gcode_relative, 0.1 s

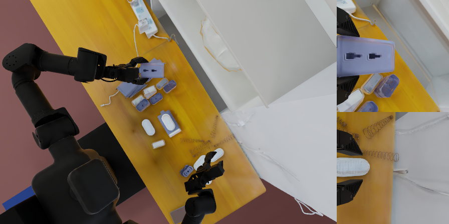R 505 -264 70, 65 3 -76, 5 -100 0, 51. L 435 316 142, 65 -8 -75, -51 -79 -35, 76. Camera 382 42 1287, 3 3 -100, 85 -53 1

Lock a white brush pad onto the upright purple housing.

T1 G91 G1 X0.0 Y0.0 Z0.0 A0.0 B0.0 C0.0 S49.7
T2 G91 G1 X2.1 Y0.0 Z4.1 A2.3 B-1.2 C-4.8 S34.5
